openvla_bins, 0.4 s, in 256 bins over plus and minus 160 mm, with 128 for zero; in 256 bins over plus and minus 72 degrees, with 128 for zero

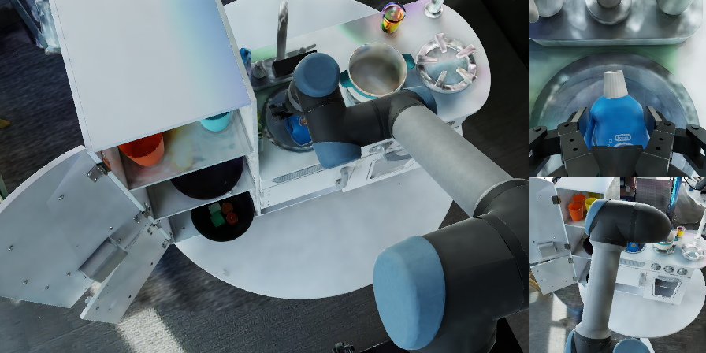R 72 -144 1217, -6 10 99, 95 -30 9, 59. Camera 1119, 0 -29 -96

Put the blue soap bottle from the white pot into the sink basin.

128 128 128 127 128 128 212
